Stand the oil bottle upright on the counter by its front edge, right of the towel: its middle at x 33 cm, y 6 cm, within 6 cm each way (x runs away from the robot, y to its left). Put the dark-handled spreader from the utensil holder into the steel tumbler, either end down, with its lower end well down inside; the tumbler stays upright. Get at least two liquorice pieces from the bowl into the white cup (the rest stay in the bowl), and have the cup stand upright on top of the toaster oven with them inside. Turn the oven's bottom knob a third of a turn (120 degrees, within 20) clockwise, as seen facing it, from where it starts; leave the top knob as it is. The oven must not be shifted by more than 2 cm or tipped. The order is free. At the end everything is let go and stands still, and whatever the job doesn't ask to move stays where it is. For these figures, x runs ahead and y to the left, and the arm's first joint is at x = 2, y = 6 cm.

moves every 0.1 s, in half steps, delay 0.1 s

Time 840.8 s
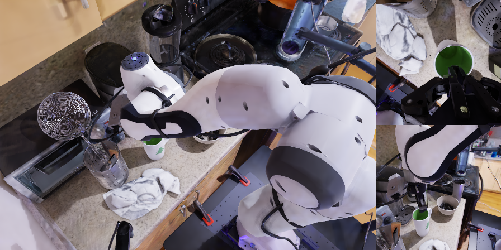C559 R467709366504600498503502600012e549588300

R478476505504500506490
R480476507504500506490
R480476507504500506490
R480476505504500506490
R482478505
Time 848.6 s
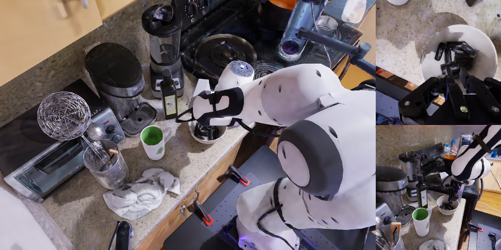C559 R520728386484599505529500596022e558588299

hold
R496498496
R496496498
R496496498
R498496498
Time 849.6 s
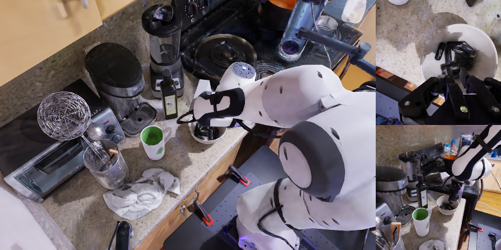C559 R520728386483598506529499596022e559588298

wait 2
R496512500
R494522500
R486546503
R482568507
R484564507
R484568509
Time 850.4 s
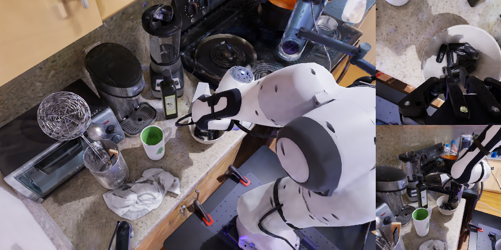C559 R518732385483598506530499595022e558588302

R485562511
R485548515
R485544517
R485540517
R485538517
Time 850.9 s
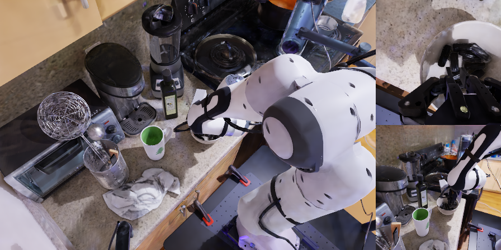C559 R517741385483598506530499595022e554589312

R485536515
R485532513
R487532511
R487532511
R486530509
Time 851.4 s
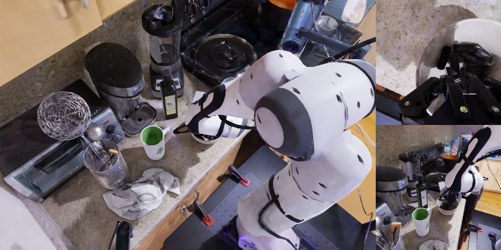C559 R517745385483598506530499595022e552591317

R486526509
R486524509
R486522507
R486518505
R488518505
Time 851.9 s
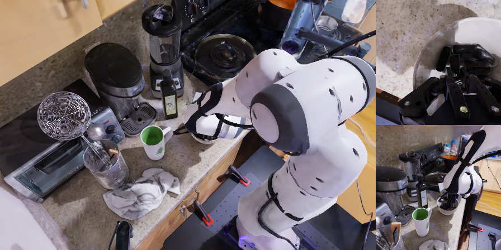C559 R517747386483598506530499595022e550591319

R490518505
R490516505
R490516505
R492516502
R496512502
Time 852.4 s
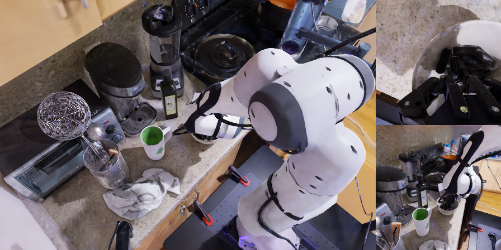C559 R516747386483598506529499596022e550592320

R500510500
R502510498
R502510498
R502508498
R504508496
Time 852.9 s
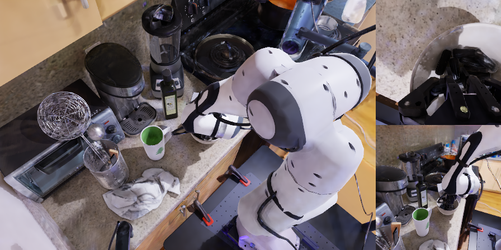C559 R515748387483598506529499596022e549592321

R504508496
R504506496
R504506496
R504506496
R504506496
R504506496
R504506496
R504506496
R504506496496498500478
R504506496496498500478
R504506496496500500481
R504504498498500500486
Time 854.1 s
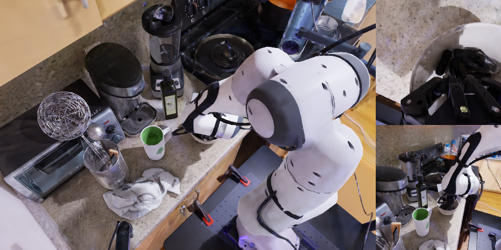C559 R515748386483598506529499596014e549592322

R504504498498500500486
R504504498498500500486
R504504498
R504504498
R504504498
R504502498
R506494496
R506484496
R512456493
R518426493
R524386491
R527352488
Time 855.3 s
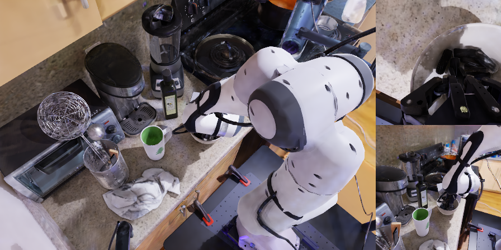C559 R515745387483599504527501596014e552591316

R513338473502492500490
R496338458502484500490
R467352440502470498490
R442368429502462496490
R422382424502454496490
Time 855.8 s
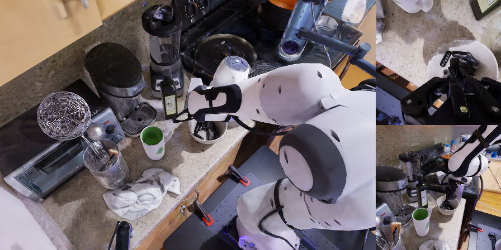C559 R512723383482598500517503598014e559588297

R412388427502448496490
R416404439502448496490
R425418452504448494490
R454440468504462494490
R459460480506462492490
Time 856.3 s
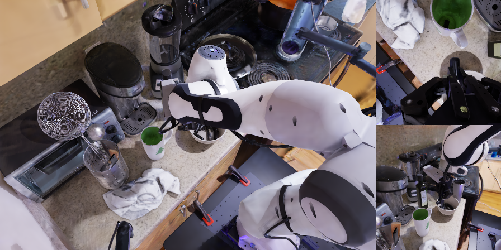C559 R494708371483598494486504599014e562588285

R459474488507458490490
R452482493509450489490
R444488493509448487490
R440490495509446487490
R440492497509446487490
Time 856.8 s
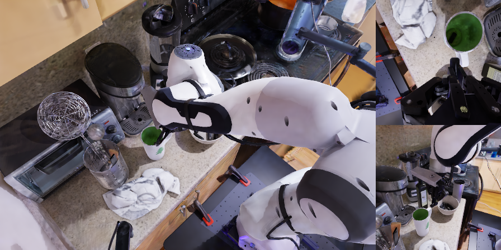C559 R484706368489599495459500591014e560588288

R440490499509448487490
R446490503509452487490
R460488504509462489490
R468486506507468490490
R476484505508472492490
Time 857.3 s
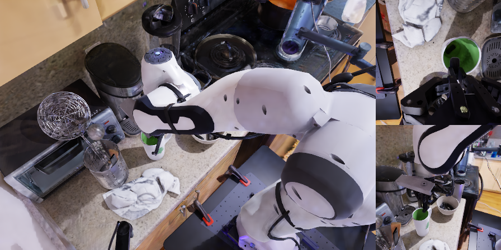C559 R473708366495600496434500575014e555588296

R480482507508476492490
R484482505508478492490
R488480505508482492490
R494480504508486494490
R496480506508488494490
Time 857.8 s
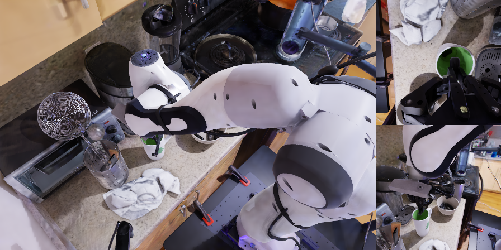C559 R468708366498600498424500565014e552588299

R494480506508486494490
R496480506508486494490
R498480506506490494490
R504480506506494494490
R508480508506498494490
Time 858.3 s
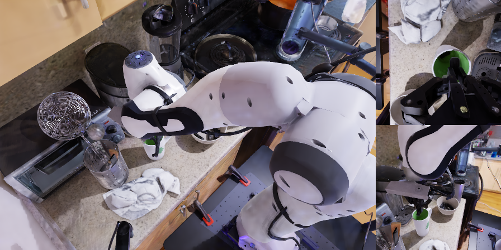C559 R466708366498600498420500560014e551588301

R508478508506498496490
R510478507506498496490
R508480506506500496490
R510484503
R508488502
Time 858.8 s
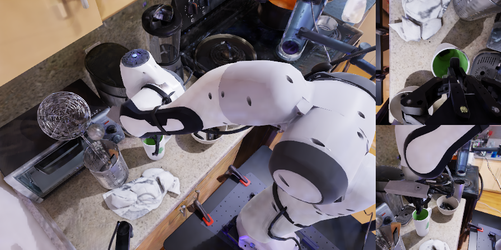C559 R466707367500600500419501558014e551588301

R508492500
R506496498
R504502498
R504504498
R504506498
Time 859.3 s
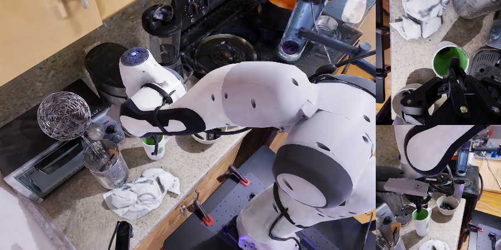C559 R466705367501600501419500559014e552588300

R502504498
hold
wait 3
R498508502
R498516502
R498536502
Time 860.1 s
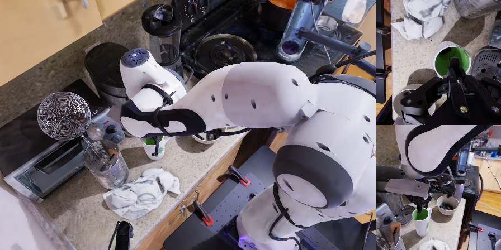C559 R467706366502600501419501559014e552588300

R496552502
R494566502
R492574502
R490570505
R488564505
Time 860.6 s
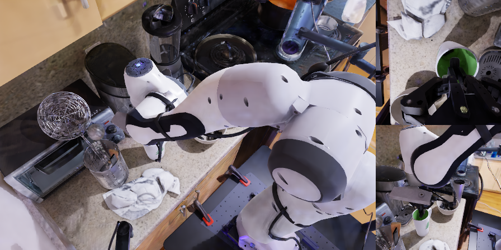C559 R468714366502600502419500559014e550589302

R486550505
R486538505
R488526505
R488516505
R490512505500500502514
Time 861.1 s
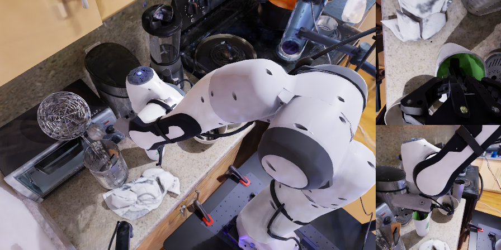C559 R468721366502600501419501559014e547589307

R490508507500500502508
R490508505500500502508
R490510505
R492510504
R494508502
